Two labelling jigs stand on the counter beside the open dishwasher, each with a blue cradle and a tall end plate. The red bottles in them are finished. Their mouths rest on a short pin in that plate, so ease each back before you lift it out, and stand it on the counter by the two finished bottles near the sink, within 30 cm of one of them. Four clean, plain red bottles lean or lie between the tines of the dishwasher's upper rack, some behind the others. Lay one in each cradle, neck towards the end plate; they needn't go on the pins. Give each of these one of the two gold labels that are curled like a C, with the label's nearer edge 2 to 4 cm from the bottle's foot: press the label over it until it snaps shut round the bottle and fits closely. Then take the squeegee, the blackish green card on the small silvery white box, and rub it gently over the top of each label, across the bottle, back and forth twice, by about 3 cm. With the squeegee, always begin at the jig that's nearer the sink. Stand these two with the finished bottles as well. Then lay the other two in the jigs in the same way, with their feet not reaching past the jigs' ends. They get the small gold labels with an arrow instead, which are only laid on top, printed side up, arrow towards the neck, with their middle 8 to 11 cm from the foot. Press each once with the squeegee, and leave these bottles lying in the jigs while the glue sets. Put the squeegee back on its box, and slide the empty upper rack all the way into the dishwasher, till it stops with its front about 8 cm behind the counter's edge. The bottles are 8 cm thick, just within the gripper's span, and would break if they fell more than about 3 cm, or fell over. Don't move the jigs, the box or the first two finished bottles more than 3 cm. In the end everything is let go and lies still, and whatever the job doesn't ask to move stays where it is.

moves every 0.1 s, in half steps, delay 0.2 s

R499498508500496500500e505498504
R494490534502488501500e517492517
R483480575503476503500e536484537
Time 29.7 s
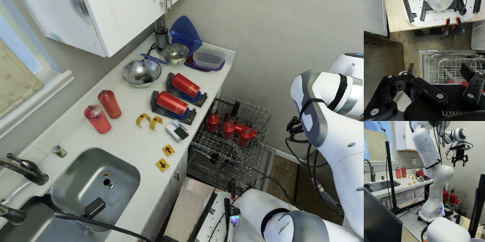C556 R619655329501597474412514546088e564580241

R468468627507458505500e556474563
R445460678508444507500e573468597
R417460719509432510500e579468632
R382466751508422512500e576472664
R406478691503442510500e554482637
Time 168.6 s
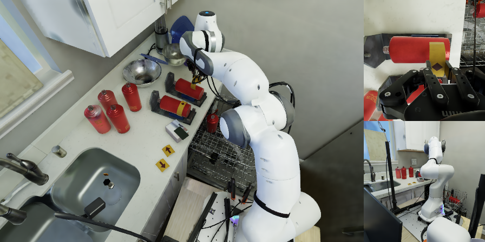C556 R524673446494600502585506448029e558608328

R505534504496498505490
R505536504
R500538504
R499542504
R498548506
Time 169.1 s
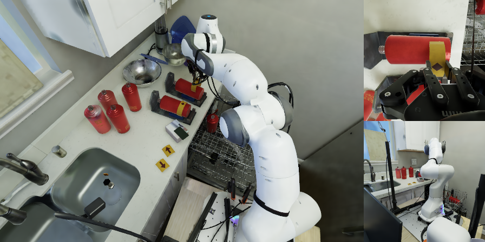C556 R524678446492600499586506449029e558610329

R498554506
R499554504
R499550504
R497542501
R497530501
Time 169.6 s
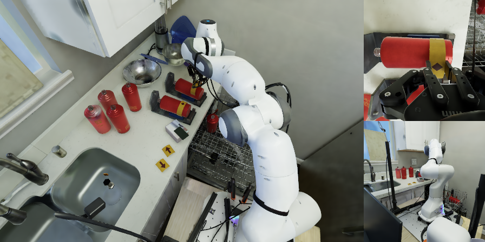C556 R524683446492600498586506449029e558611330

R496524500
R496524500
R496526500
R496528500
R496524500
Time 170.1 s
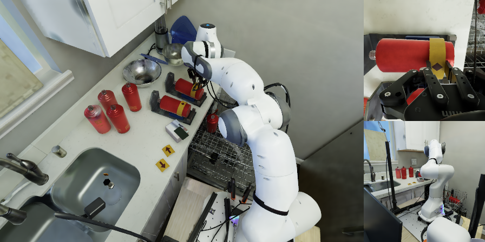C556 R525688446492600498586506449029e558612331

R494518500
R493512502
R493510502
R493508502
R493508502
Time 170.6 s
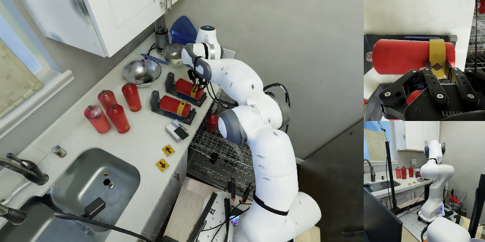C556 R525690446492600498586506448029e558612331

R494506500
R497506497
R498506495
R500506496
R500506496
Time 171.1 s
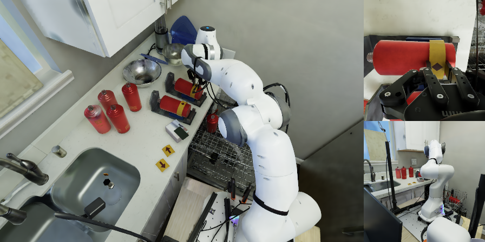C556 R524690447491600499586507449029e558612331

R500506494
R500506494
R500506494
R500506494
R502506494
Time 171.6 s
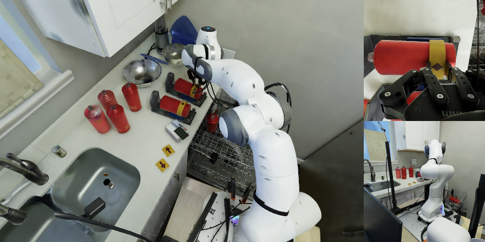C556 R524690447490600500585508449029e558611330

R502506494498500499520
R502506494498500499520
R502506494498500499520
R507506494496500499514
R508468495496502499514
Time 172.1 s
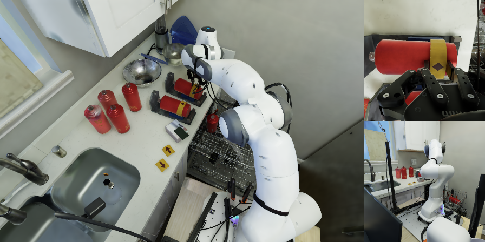C556 R523690447490599500585509449041e558611330

R510430497496502499510
R508394496496502499510
R506360500
R503380503
R502416505
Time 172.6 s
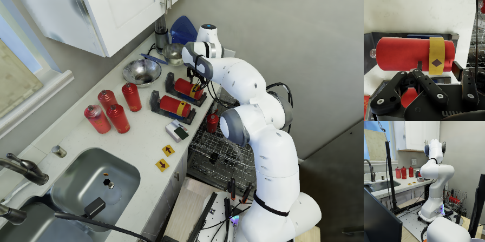C556 R524685446490599499586508449060e559610330

R502454505
R502478505
R500482504
R501480509
R499478515
